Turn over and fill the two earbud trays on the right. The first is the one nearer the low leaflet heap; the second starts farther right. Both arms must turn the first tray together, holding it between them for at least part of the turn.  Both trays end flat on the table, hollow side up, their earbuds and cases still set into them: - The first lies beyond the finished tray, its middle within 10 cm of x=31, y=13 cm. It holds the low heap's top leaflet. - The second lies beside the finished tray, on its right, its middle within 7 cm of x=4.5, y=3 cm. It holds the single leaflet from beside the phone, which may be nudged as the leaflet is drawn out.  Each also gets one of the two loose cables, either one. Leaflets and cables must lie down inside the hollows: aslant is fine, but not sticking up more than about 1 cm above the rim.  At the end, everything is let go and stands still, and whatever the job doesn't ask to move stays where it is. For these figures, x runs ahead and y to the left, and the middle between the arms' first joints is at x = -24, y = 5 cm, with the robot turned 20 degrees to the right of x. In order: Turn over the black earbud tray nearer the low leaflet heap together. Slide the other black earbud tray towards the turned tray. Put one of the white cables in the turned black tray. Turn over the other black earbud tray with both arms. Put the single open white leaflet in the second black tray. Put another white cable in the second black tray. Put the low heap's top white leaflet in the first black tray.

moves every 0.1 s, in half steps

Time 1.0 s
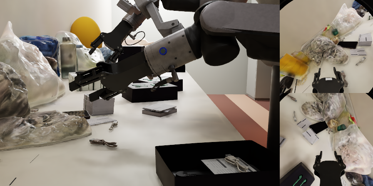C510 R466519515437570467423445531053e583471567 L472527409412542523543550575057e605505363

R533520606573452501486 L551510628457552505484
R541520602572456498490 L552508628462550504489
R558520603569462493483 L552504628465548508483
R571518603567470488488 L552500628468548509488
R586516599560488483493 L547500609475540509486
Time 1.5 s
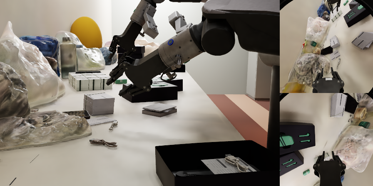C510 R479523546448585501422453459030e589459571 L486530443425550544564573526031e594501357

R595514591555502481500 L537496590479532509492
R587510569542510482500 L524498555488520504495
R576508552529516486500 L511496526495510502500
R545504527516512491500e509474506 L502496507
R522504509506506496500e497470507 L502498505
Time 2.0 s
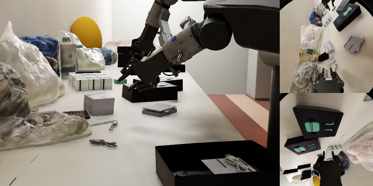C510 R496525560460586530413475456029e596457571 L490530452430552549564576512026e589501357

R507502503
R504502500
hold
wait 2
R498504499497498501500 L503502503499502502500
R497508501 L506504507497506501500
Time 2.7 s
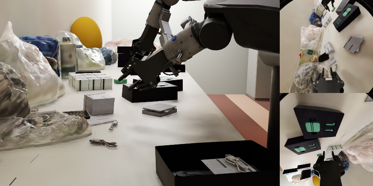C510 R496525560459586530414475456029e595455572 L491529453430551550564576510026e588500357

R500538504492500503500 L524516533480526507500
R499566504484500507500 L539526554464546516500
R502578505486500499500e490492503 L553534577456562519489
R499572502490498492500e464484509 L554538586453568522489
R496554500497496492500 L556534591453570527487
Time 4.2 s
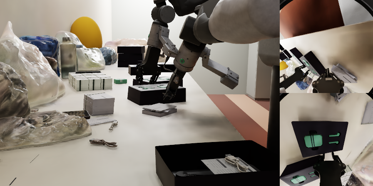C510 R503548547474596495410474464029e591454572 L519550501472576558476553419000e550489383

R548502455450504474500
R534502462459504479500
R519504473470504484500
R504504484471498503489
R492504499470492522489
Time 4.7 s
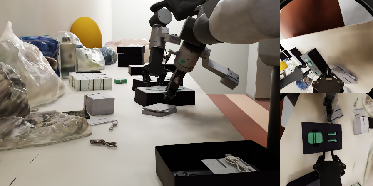C510 R510548536487591461407475473026e591456572 L519550502472576558476553419000e550489383

R492506503463492533474
R491506501462492537480
R495508502472496528491
R496506500480498518500
R496502499489500511500
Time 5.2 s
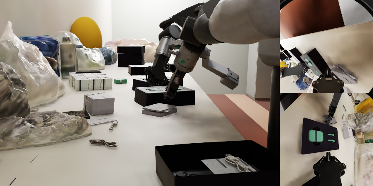C510 R508549536469571436420444478000e597464569 L519550502472576558476553419000e550489383

hold
hold
hold
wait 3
R505500504500488500500 L514500508497490501500
R511500504500478500500 L530500516497480501500
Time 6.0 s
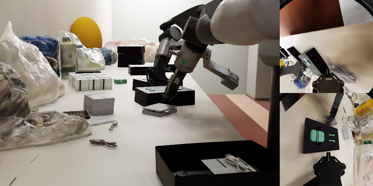C510 R509549536471569434422443475000e597465568 L519550501468577555480551417000e551490384

R509500499502486501500 L536496529500490500500
R506500490 L521498530
R509500482 L498498527
R511500478e506490502 L493500528
R511500478e503488503 L493496528
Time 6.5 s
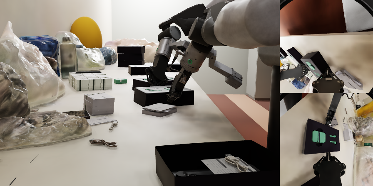C510 R509549535471570435423443473000e596464569 L521552506467578553483550415000e552492390

R516500476497494497500 L497490525
R517496472491494496500 L497482512510502502500
R516492472487496495500 L497476501516504504500e512508470
R515484467480498492500 L492468488524508505500e514506448
R511480468476502490500 L484458485528508505500
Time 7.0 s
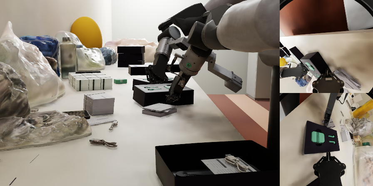C510 R509546532471565429420443480000e594462570 L520551504467573560479557420000e554493384

R509478461472502489500 L475452477533508502500
R508476452470502488500 L469450470538508502500
R506474442469500486500 L465452463538504498500
R503476439468500483500 L469452460536504495500
R500476435469498481500 L472450457537502489500
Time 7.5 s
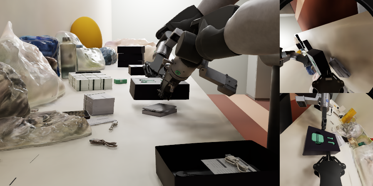C510 R507540523472548417414449499000e586459572 L514544494472555578477576439000e558491367

R497476432471496480500 L474454451534498485500
R494474429474494479500e468524494 L475458449531496482500
R490476427475494477500e479542487 L478460446530494479500
R485476425475496475500 L477460444526490478500
R485478429480496475500 L483466446521490478500
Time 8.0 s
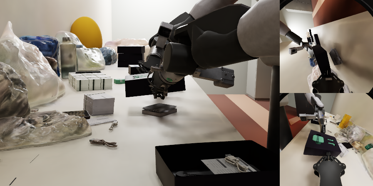C510 R504534506482532407404472508000e578465570 L508536477476538589497592460000e565488354

R489482451486496486500 L490474470516494487500
R492484456490496487500 L491478479513496488500
R494488455490498483500 L495478481512496485500
R497486454491498486500 L493478480511496487500
R501488460491496490500 L495478485511498489500
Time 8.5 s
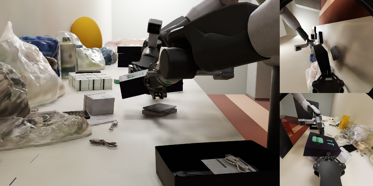C510 R501532498486527405402484510000e576470568 L505534469475534591510594468000e568486350

R505490470492496493500 L498480495509498493500
R506494474494496493500e485496500 L499480497507498494500
R507496477497496492500e484492502 L501478498507500494500
R506494479497496492500 L503476499509500495500
R504492478497498492500 L501476498508500497500
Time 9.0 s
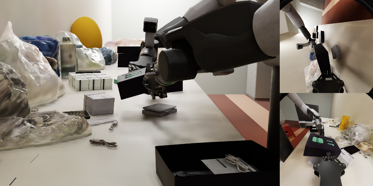C510 R500530493488525404401492510000e573470567 L504533465475532591517594472000e570485348

R505494476497498492500 L501480498509500495500
R505496476496498494500 L499482502506500496500
R507496483497496497500 L500484506
R510496487e494498500 L503484510
R508498490 L504482512
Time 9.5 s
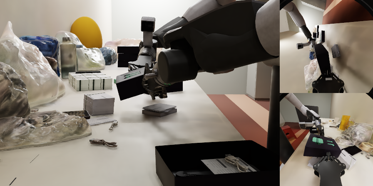C510 R499530491489524404401495510000e572470567 L504532463475532591520594473000e571485347

R509498493 L504482512
R509498493 L503482514506502500500
R509500493 L503482514
R509500493 L503484514
R509500493 L504484512
R510500491 L504484512
R510500491 L504484512
R510500491 L504484512
R510500491 L504484512
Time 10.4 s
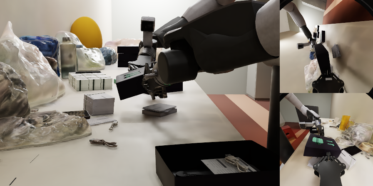C510 R499529491489524404401495510000e572470567 L504532463475531592520594473000e571485347

R506494474496498490500 L500478496507500492500
R502490458492500482500 L497472481512496485500
R497480437489500474500 L488468461513494477500
R495476425489500468500 L488466450516492470500
R494470418490502466500 L483464444517492468500
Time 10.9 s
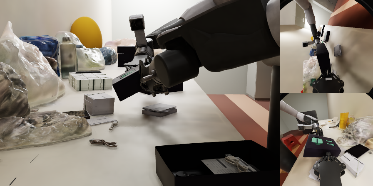C510 R497528483490522403402514513000e570473565 L502528455476528593538591483000e573482343

R496470419490504466500 L484466442515492467500
R499470420491504464500 L484464442513492468500
R499472420492504465500 L484466442513492468500
R498472419494504465500 L484468442513492468500
R498472418494504465500 L484470442511492468500
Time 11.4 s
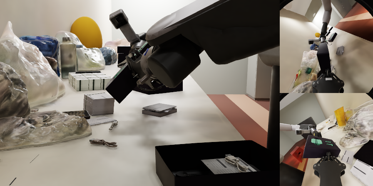C510 R493523464489522403415548521000e567478562 L497521436475525594568573499000e577475336

R499470416494506465500 L486472443511492468500
R499470416494506465500 L486472443511490468500
R499472416494506465500 L487476441511490468500
R499474416494506465500 L485476440511490468500
R506480442493502480500 L490482466505494483500
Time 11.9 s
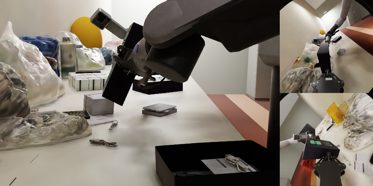C510 R489519449486525404435571528000e563484556 L494517421473524593586550511000e579469332

R504480441495502481500 L488484465505492483500
R498484428497506469500 L488480454508490473500
R505480439495502481500 L490486466505494483500
R503478439495502481500 L490488466505494483500
R496482428495506470500 L487486456508490473500
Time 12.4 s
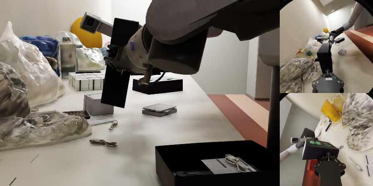C510 R486519436484528405455583533000e560492548 L490515407470527591593530522000e582465329

R502476441493504480500 L490488466507492483500
R499480442495504481500 L490490466507492483500e510502497
R495484431497508471500 L490494455508488475500
R499482442495504481500 L490494466507490483500
R499484442497504481500e492528445 L492496467505492483500
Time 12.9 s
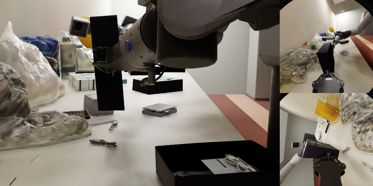C510 R482518424482532407475590536000e557498536 L487515395464529589593512534000e584464328

R493492431501510470500e487530430 L490498455508488475500
R500484440495506479500 L490496466506492485500
R498488441497506481500 L489500468504490484500
R493500431500510472500 L485502457508486475500
R500492440498506482500 L488498470506492485500
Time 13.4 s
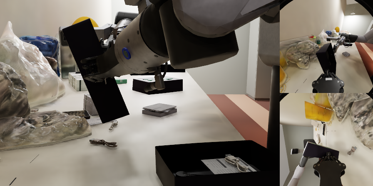C510 R478519411480539410500592540000e553503522 L484516382459532585589492545000e585462327

R500494440498506482500 L488504471506490485500
R495508431503512471500 L487510463508486475500
R493514420506514468500 L483520450507482471500
R493516420507514471500 L482526452507482472500
R495526427509514471500 L485538462507484471500
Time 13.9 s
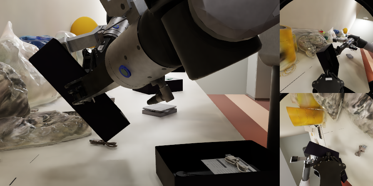C510 R474526397478552417529585545000e548504506 L480522368454539580576471558000e584462328

R498534430509512471500 L487546467509484471500
R505516450505506483500 L491528490507492483500
R505522459506504485500 L494534498505494483500
R504540458510508480500e472480461 L494550498508490475500
R505532461508506484500e471478471 L495542502507492481500
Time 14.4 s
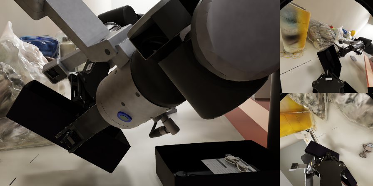C510 R472537389480564426549572549000e543501495 L478534359452546575560455566000e579465330

R506530468509500488500 L497542512506496485500
R507534472509500488500 L498544516507496483500
R508532473507502488500 L498544516507498483500
R508522475506500490500 L497532518505498487500
R509512478503498493500 L496520522506500491500
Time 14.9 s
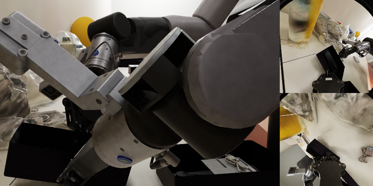C510 R472547388485572433557562554000e540497489 L478544357454551572549447569000e575469334

R509508478501498496500 L497514525505502493500
R511508478500498496500e488488493 L499514525504502495500
R510504480499498497500e487488495 L498510527506502496500
R507500483500498500500 L497508529506504496500
R507502483499498497500 L497508529506504496500
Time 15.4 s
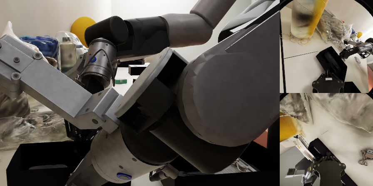C510 R472551387487575436560558556000e537495487 L478549357455554571544444570000e572471336

R507504481499498497500 L498508527505504498500
R509504482499498497500 L498506527505504498500
R511500483 L497504529505504498500
R511496483 L499500530504504500500
R511494483 L500496528506506500500
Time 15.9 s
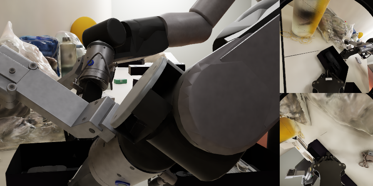C510 R472553387488577437561556556000e537494485 L477551356455555571542443570000e571472337

R511492483 L500496528506506500500
R511492483 L498496527504504501500
R511492483 L498496527
R511492483 L500494528504506501500
R511492483 L500494528506506500500
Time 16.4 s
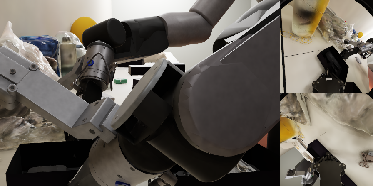C510 R472553387488577437561556556000e537494485 L477551356455555571542443570000e571472337

R511492483 L500494528506506500500
R511492483 L498494527504504501500
R511492483 L498494527504504501500
R511492483 L500494528506504500500
R511492483 L500494528506504500500
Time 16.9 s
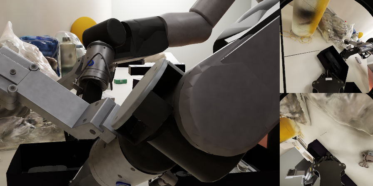C510 R472553387488577437561556556000e537494485 L477551356456555571542443570000e571472337

R511492483 L498494527506506502500
R511492483 L498494527506506502500
R511492483 L498494527504504500500
R511492483 L498494527504504500500
R511492483 L498492527506504502500
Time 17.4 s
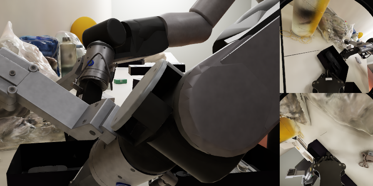C510 R472553387488577437561556556000e537494485 L478552356456555571542442570000e570472337

R511492483 L498492527506506502500
R511492483 L498492527506506502500
R511492483 L498494527504504501500
R511492483 L496494526504504501500
R511492483 L498492527506504502500
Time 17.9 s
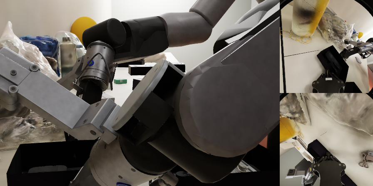C510 R472553387488577437561556556000e537494485 L478552356456555571542443570000e571472337

R511492483 L498492527506504500500
R511492483 L498492527506506500500
R511492483 L498492527506506502500
R511492483 L496492526504504501500
R511492483 L496492526
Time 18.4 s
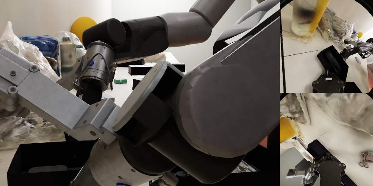C510 R472553387488577437561556556000e537494485 L478552356456555571542442570000e570472337

R511492483 L498492527506504502500
R511492483 L496492526506506502500
R511492483 L498492527506506502500
R511492483 L496492526504504501500
R511492483 L496492526504504501500
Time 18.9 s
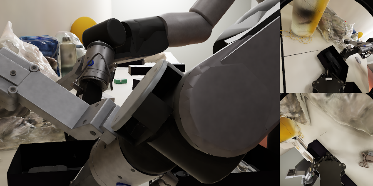C510 R472553387488577437561556556000e537494485 L478552356456555571542443570000e570472337

R511492483 L496492526506504502500
R511492483 L496492526506504502500
R511492483 L498492527506504502500
R504494495498498499500 L497494514502502501500
R495496507500500500500 L496498500499500502500
R497468529499498504500 L499472497499504504514
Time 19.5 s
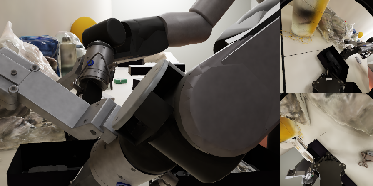C510 R472552388488577437561556556000e537494488 L478551357456555571543443570001e571471337

R499442547497496507500 L503446493497506503508
R510432577494488515514 L500422528488520508513
R526428598491480522510 L499414568480532513506
R532444620491478529507 L496426613477544519512
R535458628491478533500e566526627 L499446627474550522509
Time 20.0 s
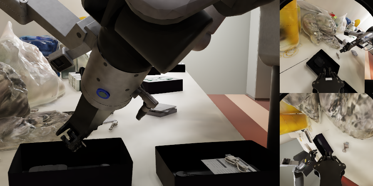C510 R476534409484569430540570560010e543499512 L479536370468563571564459565019e574462331

R538472633493478534507e577516625 L502466641474552522511
R539476634493478534507 L501472644475550520507
R535484639499478536505 L505484646476546516500
R535490641502480538500 L506488647479542515500e451510532
R533494640507480537507e583454610 L512496644481540514508e449516538
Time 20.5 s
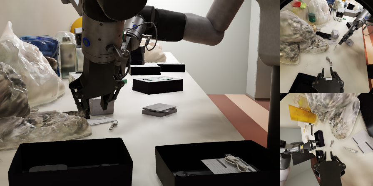C510 R483527441477560423502579561017e561495543 L480534403485576563590484541028e564460336

R532498642509482536507e585446600 L511498646484536513508
R526500640513482537505 L516504644482534512506
R526508641519482540500 L521506644482534512500
R522512640525482540507 L520506622487530510500
R521516642529482540507 L519504600490526509500
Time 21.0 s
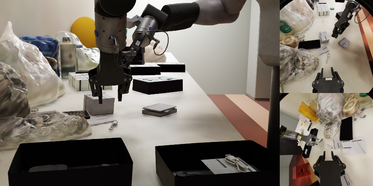C510 R486525476465559427462563568026e578477564 L484536435493583555599498516035e551462348

R519518641536478540505 L510502556491516505500
R520524639540474541500 L505498530497508503500
R519528637541470542509e559452515 L499498508
R516530640544472541509e561476503 L500498504
R511524640546470542506
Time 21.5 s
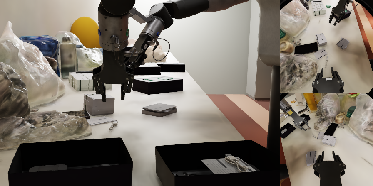C510 R488528507456566438429517569036e590461571 L484536440494585553599500511035e547462352

R514522639550466543500
R516522640553462540500
R518520638552462538500
R520514639553462534500
R525510639555464528500
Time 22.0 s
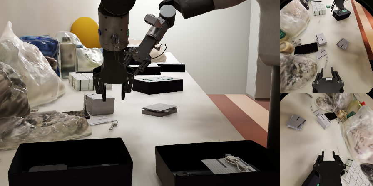C510 R491532545448574456415456527037e600457570 L485536441494585553599500511035e547462352

R527504638555464524500
R530498637552464521500e523504492
R536494637551464514500e518506492
R535486634549468511500
R536480631545470505500
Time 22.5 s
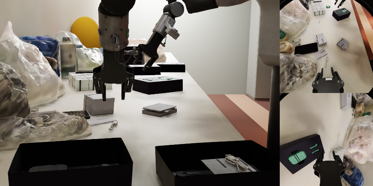C510 R499531579449582476422443472037e605457569 L485536441494585553599500511035e547462352

R544480629543470500500
R535480606533476498500
R526480581523482496500
R514486551516488498500
R506490528508494501500
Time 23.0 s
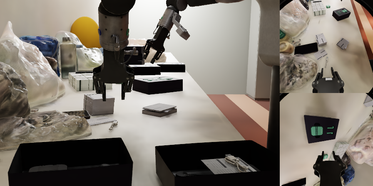C510 R507528601454588487429455446037e604456569 L485536441494585553599500511035e547462352

R501496509e499488504
R499498504e499486504
hold
hold
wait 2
R500504500 L499504502
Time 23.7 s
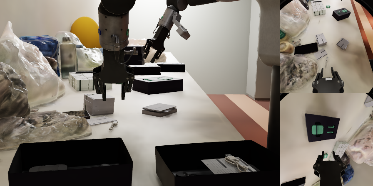C510 R507527601454588487429455446037e603454570 L485536441494585553599500511035e547462352

R502508501501502498500 L499508504
R504540500 L497534518
R507568498500502500500 L496560531
R508574497 L502574539
R509566499e488496504 L500572539
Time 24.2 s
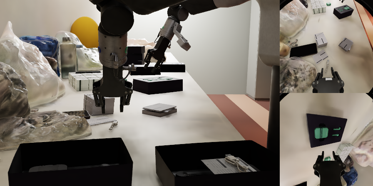C510 R508538602454588488429455446037e603457569 L483545447494585553599501511035e545467358

R507552498e486486507 L500556526
R512546498 L501542513
R509534495 L499532504
R506526491 L501526503498498499500
R508516486 L502518501
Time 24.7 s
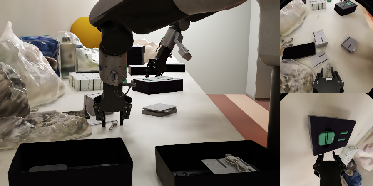C510 R510548601453588488428455447037e601456570 L483554451494585553599500511035e544471364

R511510483498502499500 L503514499
R520506476495510496500 L501510498
R526502472491516494500 L501506496
R541502456486522492500 L501506496
R551504443483528489500 L501506496
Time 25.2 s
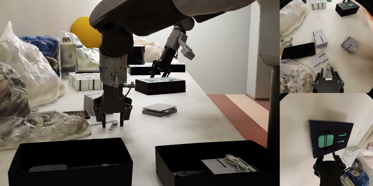C510 R516549593456589488420455462037e609457567 L483555451494585553599500511035e544472364

R555504425479528487500 L501506496
R555504416477528489500 L501506496
R549504410476524490500e558522463 L501506496
R543504407476520490500e555530459 L501506496
R526500403474518496500 L501506496
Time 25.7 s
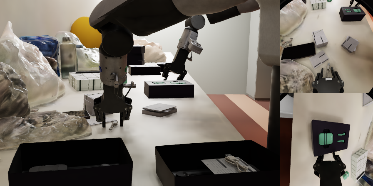C510 R528549572461589479410458491037e622459560 L483555451494585553599500511035e544472364

R522500401474516496500 L501506496
R520504400474514496500 L501506496
R517504402474512496500e529528464 L501506496
R512504416477508497500e523532468 L502506494
R498500430482506502500 L502506494
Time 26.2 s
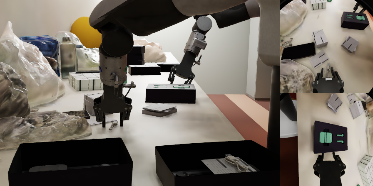C510 R531550550460584464409461510037e628464553 L483555451494585553599500511035e544472364

R496500455486502503500 L503506497
R495500470489498506500 L501506496
R487500489491494518481 L501506496
R481500499490492526481 L502506494
R480502503487492527469 L502506494
